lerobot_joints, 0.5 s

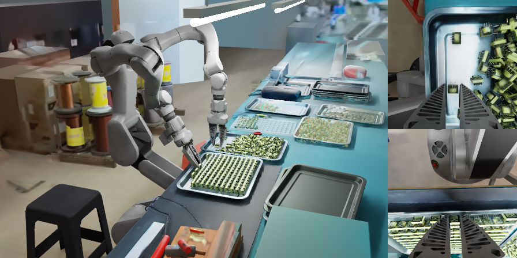R joints 28 -31 -154 -149 -49 -44 62, 412 -121 29, 54 0 -84, 0 100 0, 23. L joints -31 41 134 -119 120 -52 29, 418 175 20, 0 0 -100, 100 -1 0, 31. Camera 945 -1674 800, -31 88 -34, 94 34 0
{"right_j1.pos": 27.7, "right_j2.pos": -30.7, "right_j3.pos": -154.1, "right_j4.pos": -149.1, "right_j5.pos": -48.6, "right_j6.pos": -44.2, "right_j7.pos": 62.2, "right_grip.pos": 19, "left_j1.pos": -30.8, "left_j2.pos": 40.7, "left_j3.pos": 134.4, "left_j4.pos": -119.2, "left_j5.pos": 119.9, "left_j6.pos": -52.2, "left_j7.pos": 28.6, "left_grip.pos": 26}

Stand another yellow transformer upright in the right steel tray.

{"right_j1.pos": 28.1, "right_j2.pos": -29.5, "right_j3.pos": -154.5, "right_j4.pos": -149.2, "right_j5.pos": -47.5, "right_j6.pos": -45.3, "right_j7.pos": 61.5, "right_grip.pos": 31, "left_j1.pos": -33.5, "left_j2.pos": 44.2, "left_j3.pos": 130.9, "left_j4.pos": -119.5, "left_j5.pos": 109.4, "left_j6.pos": -60.3, "left_j7.pos": 24.2, "left_grip.pos": 26}
